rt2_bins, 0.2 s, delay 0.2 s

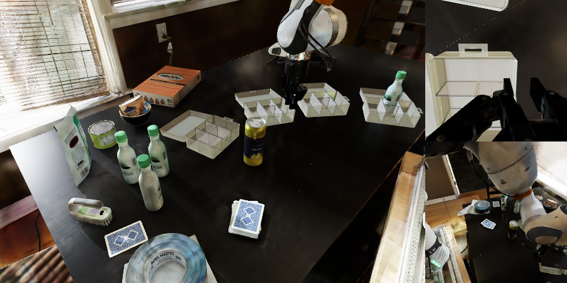R 478 -317 85, 0 0 -100, -77 64 0, 28. Camera 195 495 546, 49 -63 -60, -80 -60 -3

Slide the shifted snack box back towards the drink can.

0 128 128 123 128 128 128 174
